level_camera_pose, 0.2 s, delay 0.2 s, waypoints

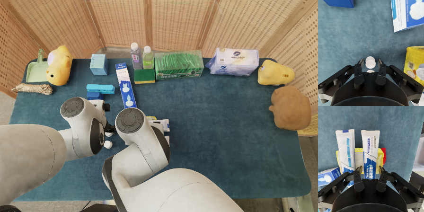R -68 741 121, 0 100 0, 0 0 -100, 55. L -228 807 178, 5 100 0, 100 -5 2, 47. Camera 831, 1 93 35, 100 -1 0
R483685280500600500500500400055 L443702295505600500600495502047

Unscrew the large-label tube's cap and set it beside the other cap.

R483675280500600500500500400055 L443687295506600500600494503047
